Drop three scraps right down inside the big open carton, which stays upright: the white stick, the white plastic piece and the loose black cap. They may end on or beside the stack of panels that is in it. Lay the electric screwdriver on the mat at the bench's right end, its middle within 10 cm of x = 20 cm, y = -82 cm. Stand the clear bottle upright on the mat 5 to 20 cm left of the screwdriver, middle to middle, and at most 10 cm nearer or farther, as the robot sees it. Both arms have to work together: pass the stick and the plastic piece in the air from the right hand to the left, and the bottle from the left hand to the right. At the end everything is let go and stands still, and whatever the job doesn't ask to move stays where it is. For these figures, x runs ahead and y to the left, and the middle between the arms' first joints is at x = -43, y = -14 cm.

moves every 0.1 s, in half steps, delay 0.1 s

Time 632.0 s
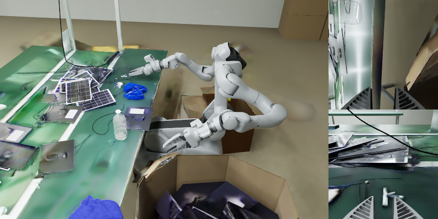C534 R436747737407535515517501599025e580758736 L500742522414551496551586498031e650709559

hold
hold
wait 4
R484506502500502500495
R467512507502502500495
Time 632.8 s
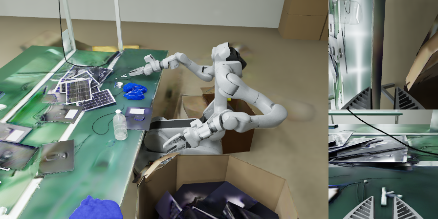C534 R435748738408535516517501598024e580758736 L500742522414551496551586498031e650709559

R453510507
R449508510
R465506507
R481502505
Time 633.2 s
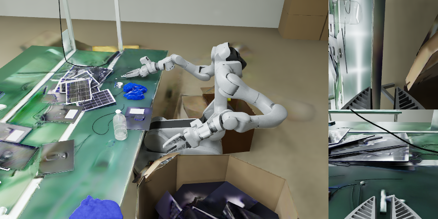C534 R428751739408536517518500598020e576757736 L500742522414551496551586498031e650709559

R490504501
R494504499
R498506498
R498508498
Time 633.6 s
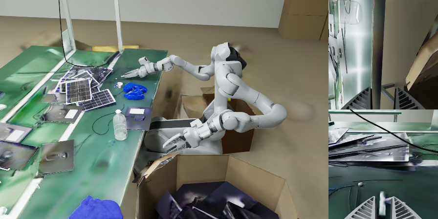C534 R426752740408535517518500598020e576757736 L500742522414551496551586498031e650709559

R500508498
R500506498
R502506498
R502506498
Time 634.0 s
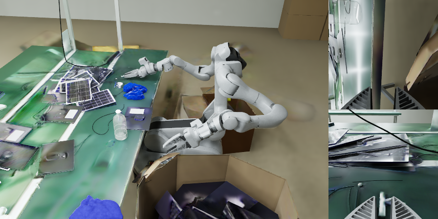C534 R425753740408534517518500598020e576757736 L500742522414551496551586498031e650709559

R502506498
R502506498
R502504498
R502504498
R502504498
R502504498
R502504498
R502504498
R502504498
R502502498
R502498498
R502500498500500498480
R500500498500500498480
R500500502500500498493
R500500502500500498493
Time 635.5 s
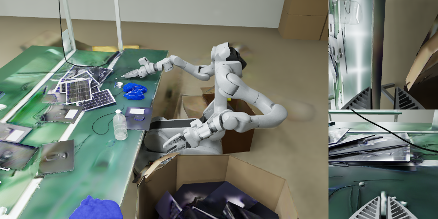C534 R425753740408535517518500598007e576757736 L500742522414551496551586498031e650709559

R500500502500500500493
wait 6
R500494500
R500488500
R500484500
